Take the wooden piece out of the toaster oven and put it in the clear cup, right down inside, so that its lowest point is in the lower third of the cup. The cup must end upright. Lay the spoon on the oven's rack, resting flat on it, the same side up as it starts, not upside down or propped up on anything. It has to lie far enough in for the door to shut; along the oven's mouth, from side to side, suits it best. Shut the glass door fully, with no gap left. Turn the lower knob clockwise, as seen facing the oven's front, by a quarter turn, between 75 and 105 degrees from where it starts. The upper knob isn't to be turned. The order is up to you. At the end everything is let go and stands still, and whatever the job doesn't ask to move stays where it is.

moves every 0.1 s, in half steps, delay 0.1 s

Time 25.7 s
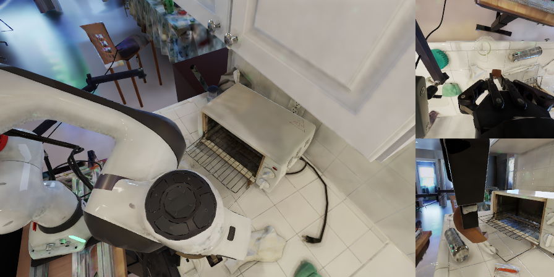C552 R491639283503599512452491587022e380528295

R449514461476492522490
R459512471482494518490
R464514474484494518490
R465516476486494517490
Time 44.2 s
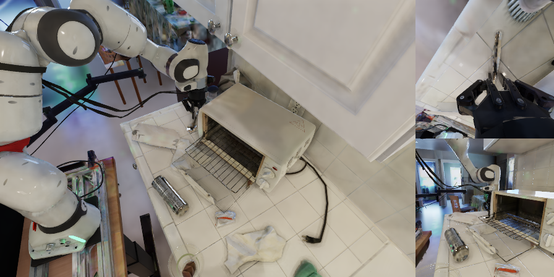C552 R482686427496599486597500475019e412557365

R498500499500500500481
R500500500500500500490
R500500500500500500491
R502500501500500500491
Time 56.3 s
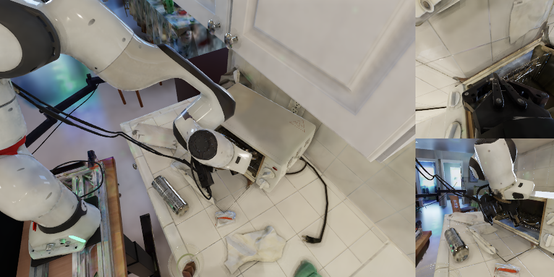C552 R521673360531585542467468589000e417540338

R510506506
R506500505
R503494505
R502490504
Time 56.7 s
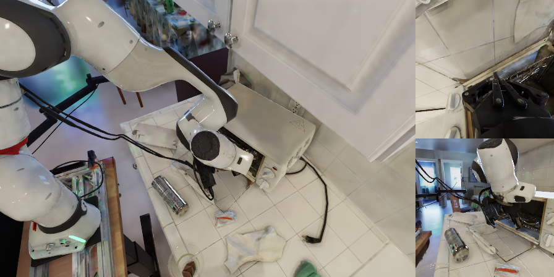C552 R522675361532586541467469589000e419541340

R500488503
R500488503
R500488503
R500488503
R500490503
R500490503
R500490503
R502488513501504498500
R506488521501506498500
R509488529501508498500
R510488538501510498500
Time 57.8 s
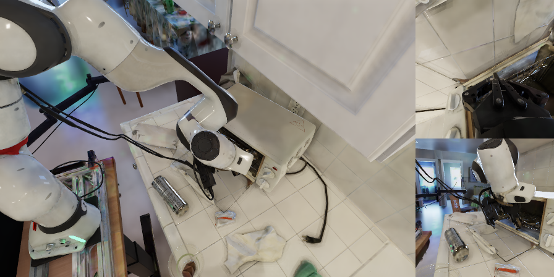C552 R522675361532585541468469589000e419541340

R514488546501510498500
R516488556501512498500
R519486564503512500500
R521486571504510498500
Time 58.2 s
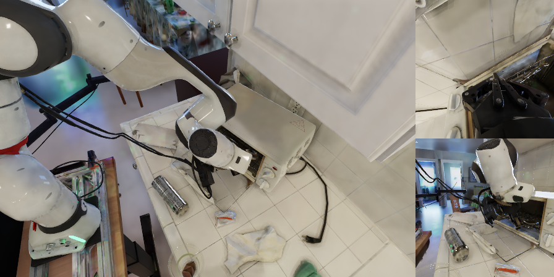C552 R522675361534586539472470591000e419541340

R524486576504510498500
R527486573504508498500
R529486567503508497500
R530486563503508497500
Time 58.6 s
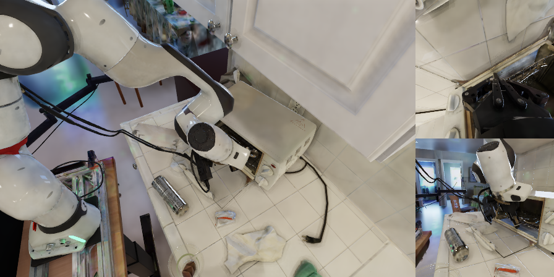C552 R522675366534586539474469592000e418542342

R533486560503508497500
R534486558501510496500
R534486550501508496500
R533486544501506496500
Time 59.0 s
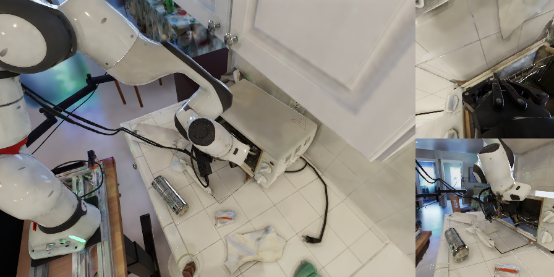C552 R522675369534586538476469592000e418542343

R533486539501506496500
R533486536501506496500
R533486536501506496500
R533486536501504496500
R533486536501504496500
R533486536501504496500
R533486536501504496500
R533486536501504496500
R533486536501504496500
R533486536501504496500
R533486536501504496500
R533486536501504496500
R500500500500500500500
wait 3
R508498512
R515496523
R519496527
R523494535
R526494541
R530492544
R532492546
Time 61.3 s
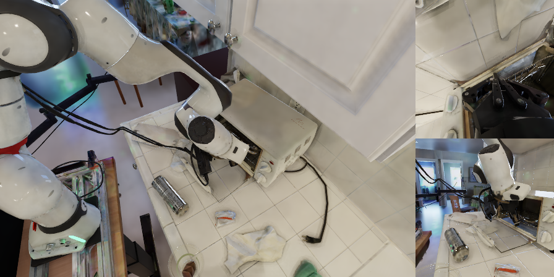C552 R522675370534586538477469592000e418543344

R534492550500502500500
R537492555
R540490558
R541488556
